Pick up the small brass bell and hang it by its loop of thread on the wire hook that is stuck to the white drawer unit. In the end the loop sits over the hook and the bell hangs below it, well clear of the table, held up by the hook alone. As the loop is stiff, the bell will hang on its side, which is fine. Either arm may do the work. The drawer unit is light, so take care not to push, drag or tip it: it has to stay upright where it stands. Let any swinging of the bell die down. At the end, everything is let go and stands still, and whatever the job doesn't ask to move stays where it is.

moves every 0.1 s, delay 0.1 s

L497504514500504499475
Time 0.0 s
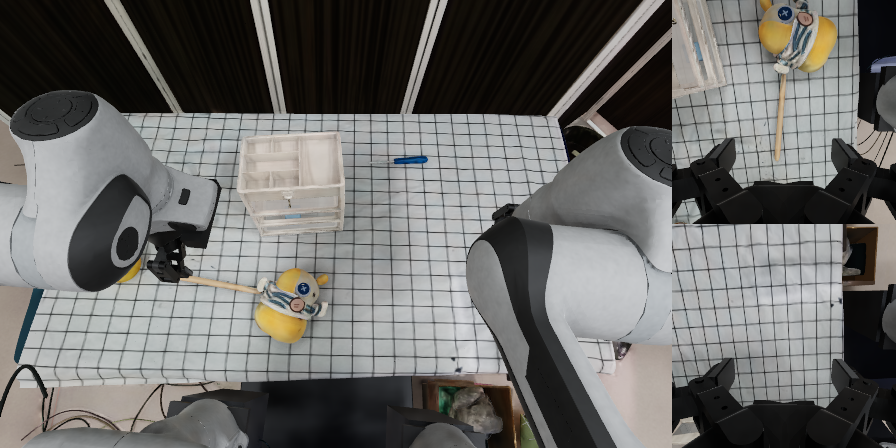C568 R564644286499600500490500400085e553560169 L440648296501600496490496401085e429560181

L493509528500507498475
L490513540500510497476
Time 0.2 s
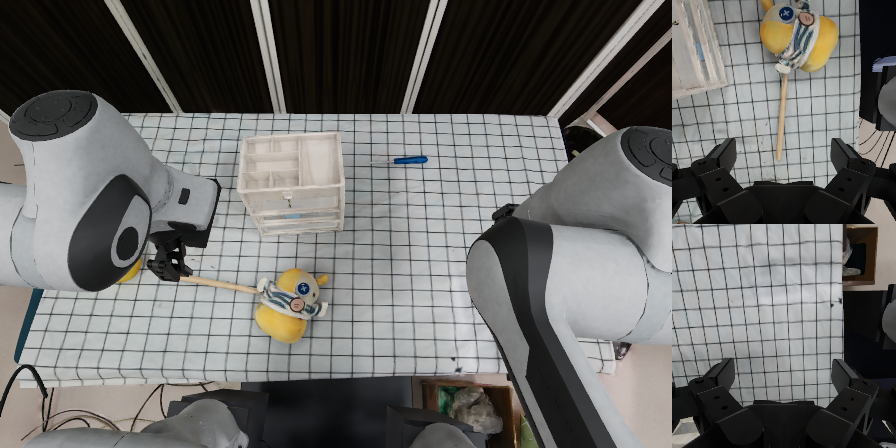C568 R564644286499600500490500400085e553560169 L440648298502600498488499401068e428560182

L488518547498511497491
L487521552497512497500
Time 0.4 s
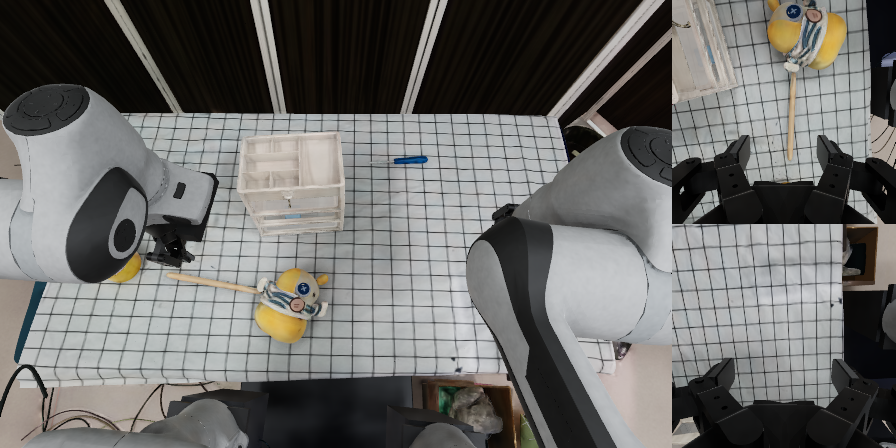C568 R564644286499600500490500400085e553560169 L438649302503600500484501401060e428558185

L488522553496513497500
L489522554496513497500
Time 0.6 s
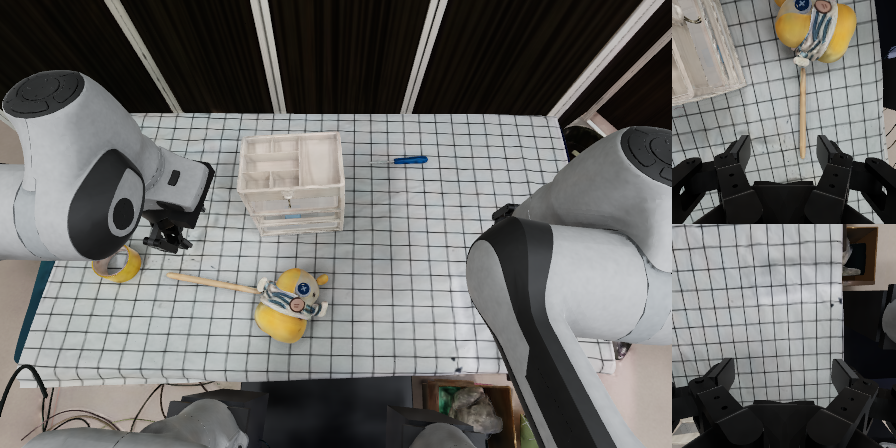C568 R564644286499600500490500400085e553560169 L436651308505600500479501402060e428556192

L491521554496513496500
L492520554497513496500
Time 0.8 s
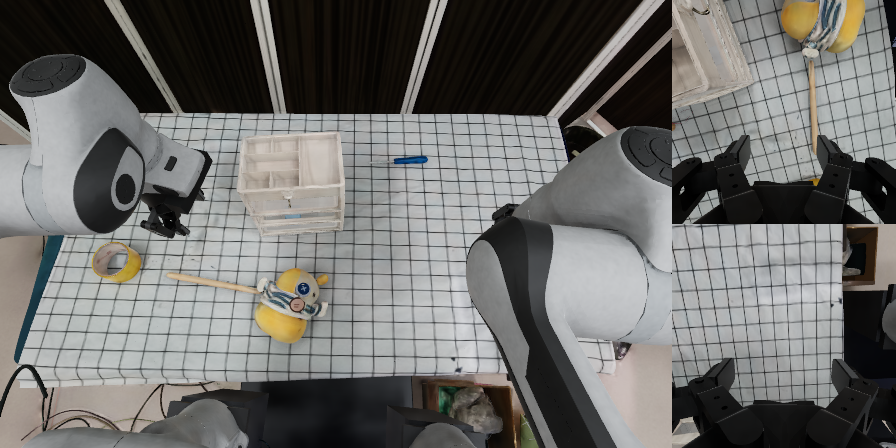C568 R564644286499600500490500400085e553560169 L433654317506600499471501404060e428553204

L494520553497513495500
L494520553497513495500
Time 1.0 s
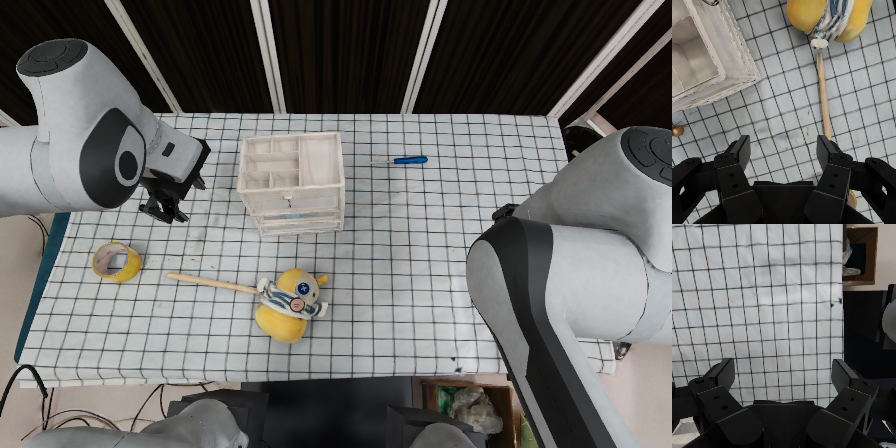C568 R564644286499600500490500400085e553560169 L432656324508600498464501407060e428553212

L494521553497512495500
L494522553497512496500
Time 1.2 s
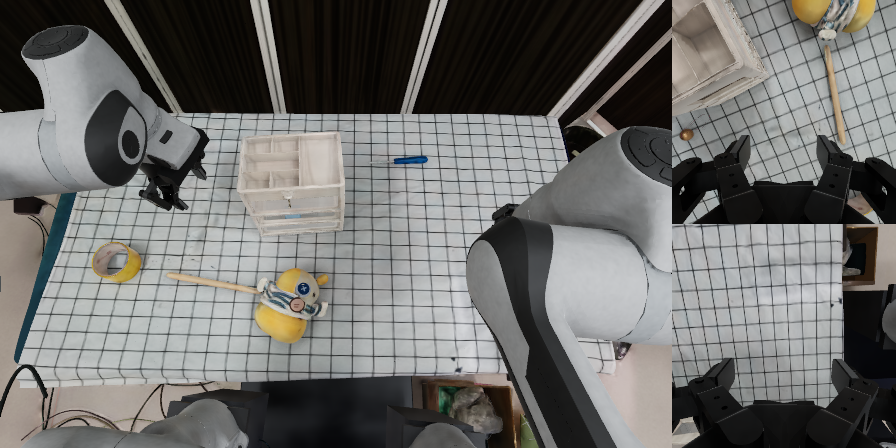C568 R564644286499600500490500400085e553560169 L431658331510599497459501409060e429553220

L494523554497512496500
L494523553497512496500
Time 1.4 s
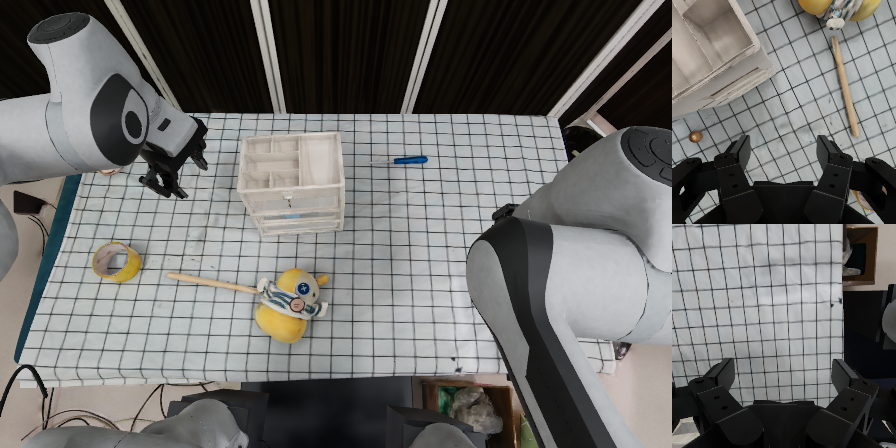C568 R564644286499600500490500400085e553560169 L430659336511599496455501411060e430553227

L495524553497512496500
L495525552496512496500
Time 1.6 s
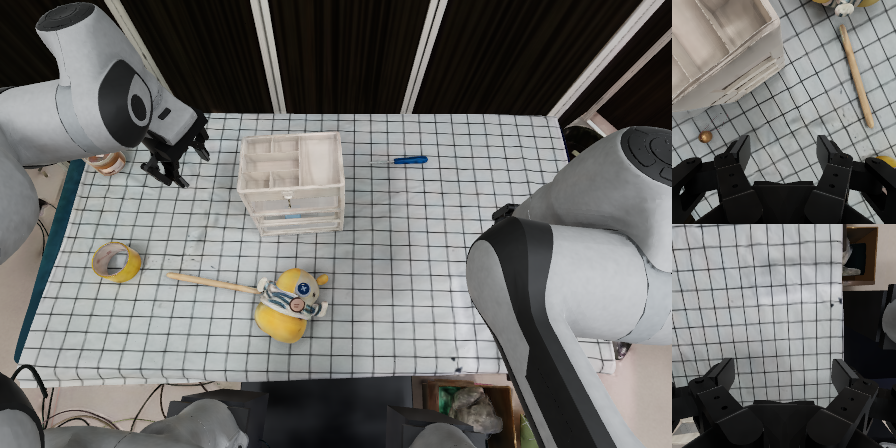C568 R564644286499600500490500400085e553560169 L429662343512599496449502414060e430555235

L495525550496512496500
L495526550495513496500
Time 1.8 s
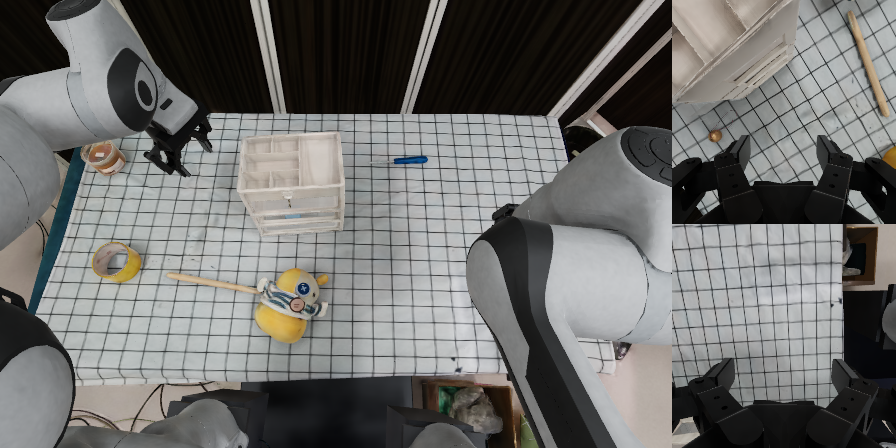C568 R564644286499600500490500400085e553560169 L428666352513599494443503418060e431558245

L495527550495513496500
L496527549495513496500
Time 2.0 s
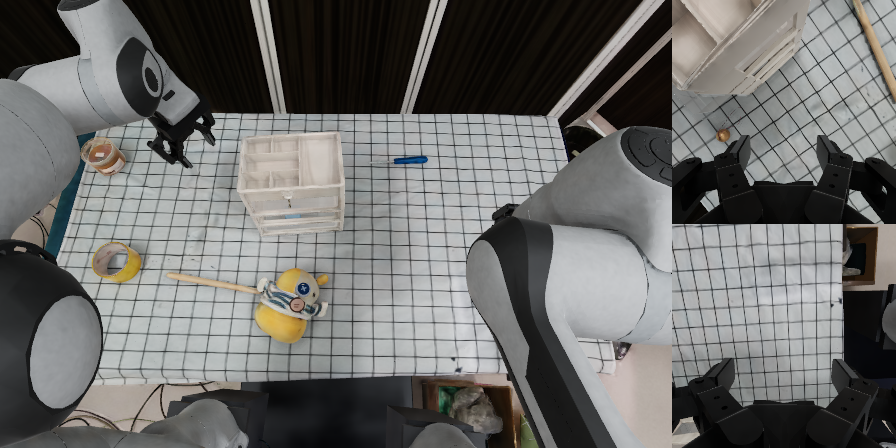C568 R564644286499600500490500400085e553560169 L427669358513599492438502422060e432561253

L499529549495514496500
L503530548495514496500
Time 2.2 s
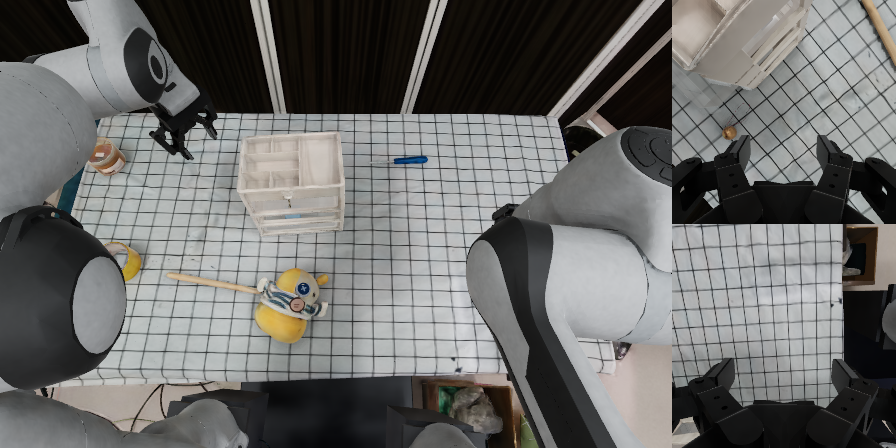C568 R564644286499600500490500400085e553560169 L426672365513599490433502426060e432566260

L506531548496515496500
L510533546497516497500
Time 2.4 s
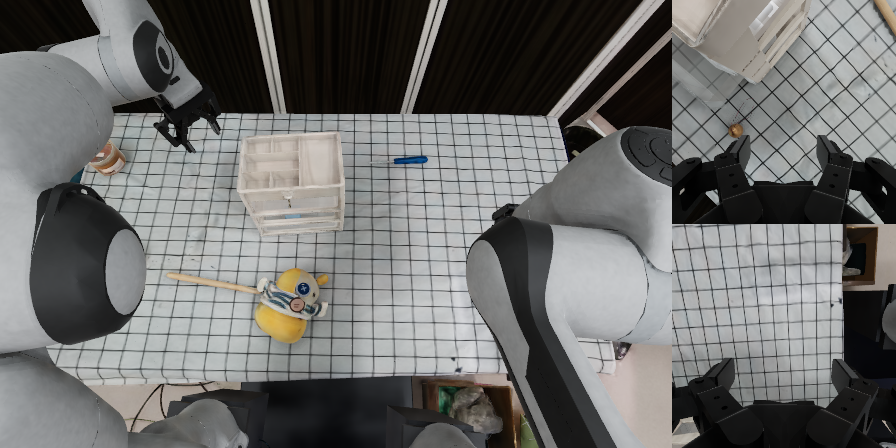C568 R564644286499600500490500400085e553560169 L427676371513598488428501431060e433571267

L513535544497516497500
L515535542497517498500
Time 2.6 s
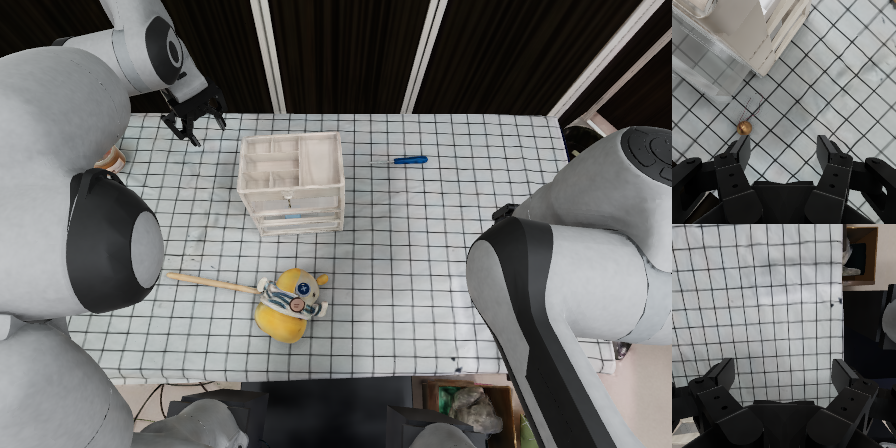C568 R564644286499600500490500400085e553560169 L428680377513598487422501437060e433577273

L518538537498518499500
L519539534499518500500
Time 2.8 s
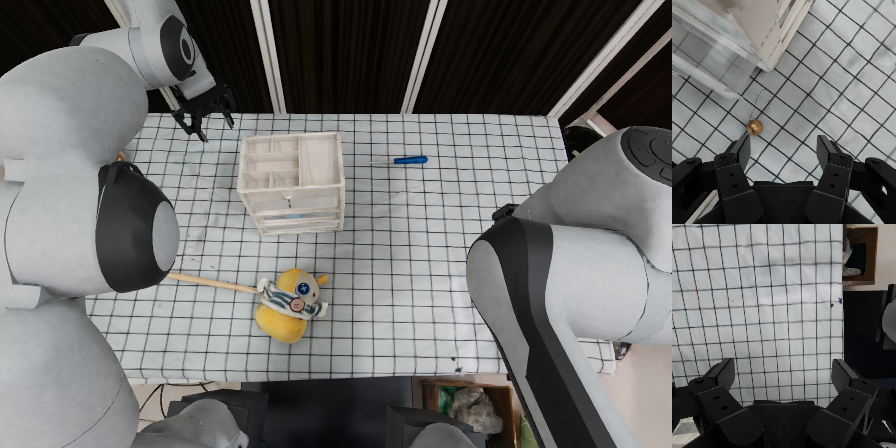C568 R564644286499600500490500400085e553560169 L431683381512598486418502442060e433581277

L517538528499518502500
L511530521499514502500
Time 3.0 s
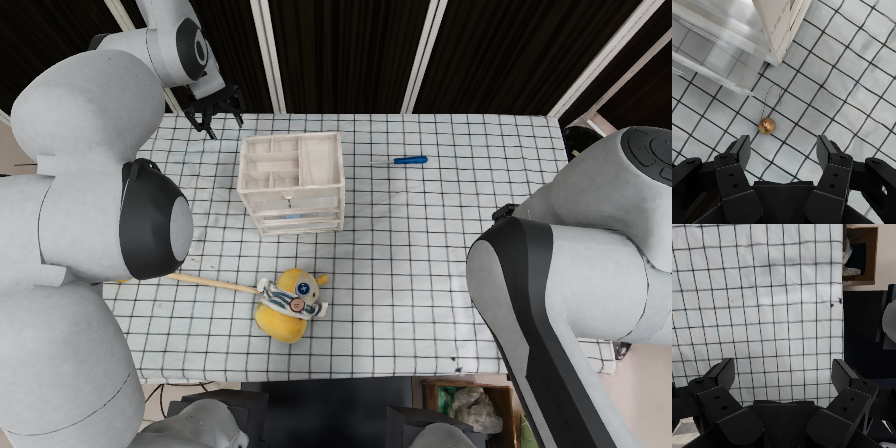C568 R564644286499600500490500400085e553560169 L435690387511598485413502451060e434588283

L507527514499511502500
L504524509499510502500
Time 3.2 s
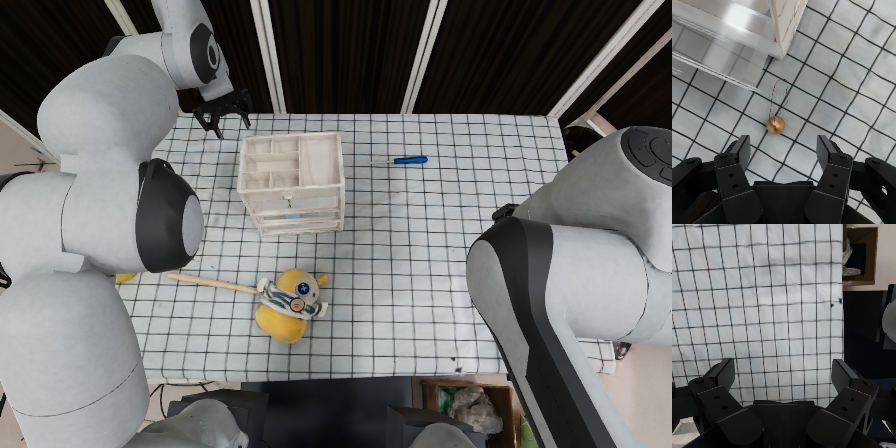C568 R564644286499600500490500400085e553560169 L437694389510598485410502456060e435592285

L503523506499509502500
L503521505499508502500
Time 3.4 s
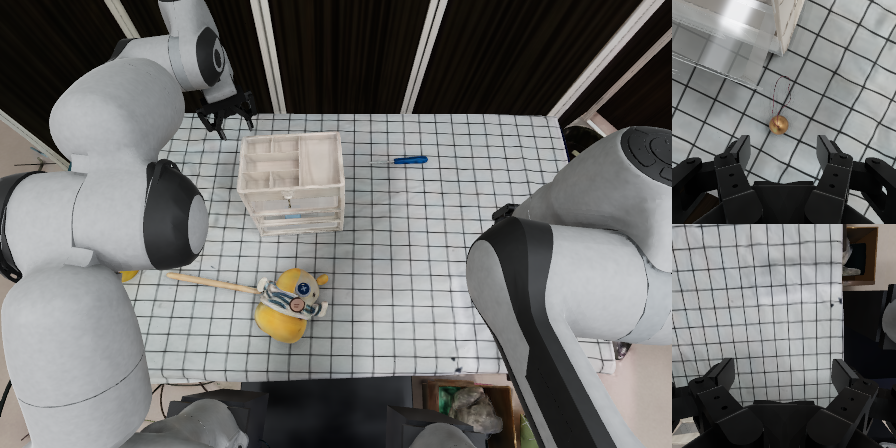C568 R564644286499600500490500400085e553560169 L438697389509598484409502459060e435594286

L504520506500507502500
L503518506500506502500
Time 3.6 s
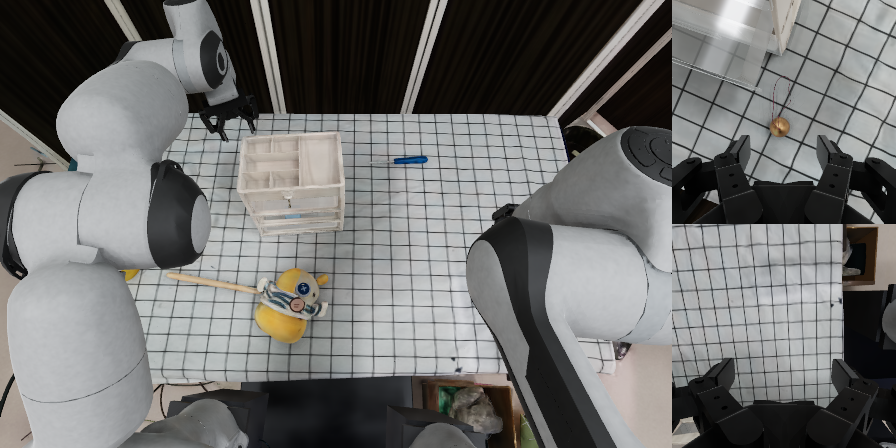C568 R564644286499600500490500400085e553560169 L438698389509598483408502461060e435595287

L503517506501506502500
L502517506501506502500
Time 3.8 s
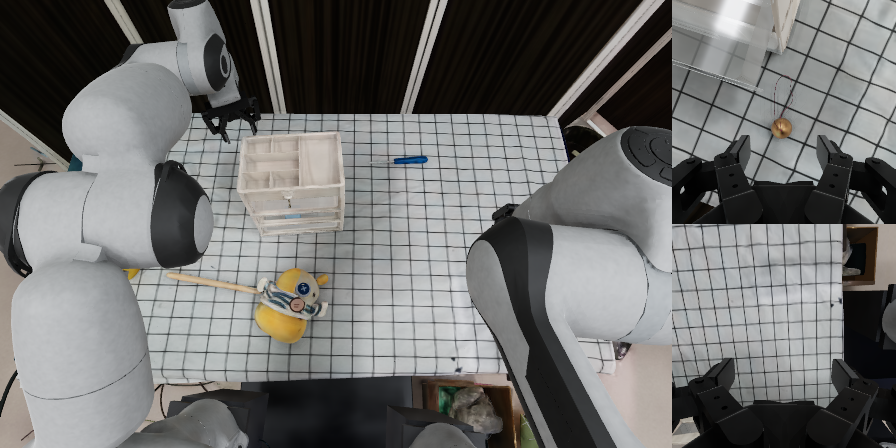C568 R564644286499600500490500400085e553560169 L439700389508598483407502464060e436596287

L502516506500505502500
L501516505500505502500
